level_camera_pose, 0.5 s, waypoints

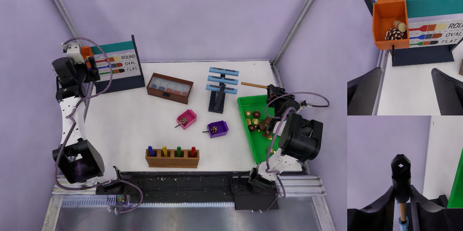R 461 809 590, 23 12 97, -3 99 -12, 22. L -398 659 597, -12 33 94, 99 3 12, 80. Camera 973, -2 88 48, 100 3 0
R615702397523512597497599488022 L400665399488533594599503512080

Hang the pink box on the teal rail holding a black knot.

R615703397522513597498599488000 L444693379527549583594505466080
